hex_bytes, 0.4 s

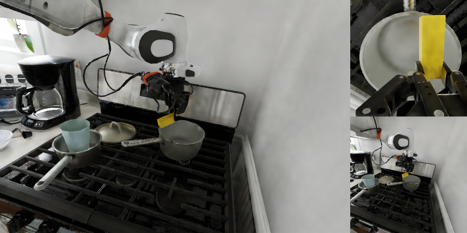R 28 293 610, 10 99 9, -54 -2 84, 27. Camera 486, 5 43 90, 99 -11 0

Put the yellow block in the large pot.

8027B6BB07F880180CFF9
